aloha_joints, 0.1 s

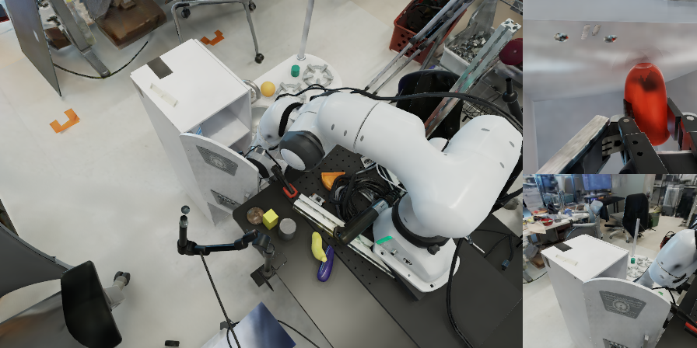R joints 16 101 -2 -63 165 135 -165, 643 197 50, 77 40 -50, -40 91 11, 33. Camera -15 457 1281, 37 -27 -89, -58 -82 0
[0.273, 1.761, -0.028, -1.094, 2.875, 2.358, -2.885, 0.37]

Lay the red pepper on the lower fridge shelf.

[0.271, 1.751, -0.025, -1.111, 2.884, 2.354, -2.884, 0.00]
